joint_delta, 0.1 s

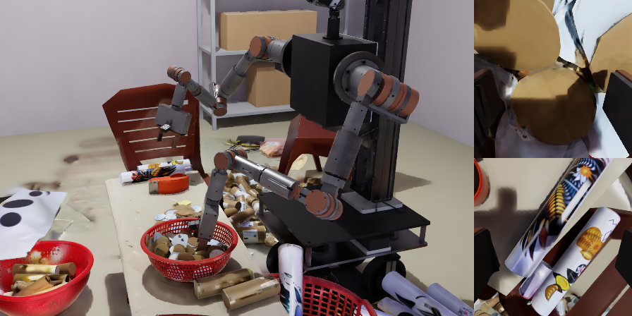R joints -79 52 103 -119 41 115 -21, 463 -453 162, 30 -1 -95, 63 -75 20, 72. L joints -115 -73 136 -96 -22 90 -39, 528 270 60, 23 -7 -97, -33 -94 -1, 63. Camera 944 1739 902, -32 -88 -34, -94 34 0

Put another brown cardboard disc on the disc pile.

L501500501501501498501499
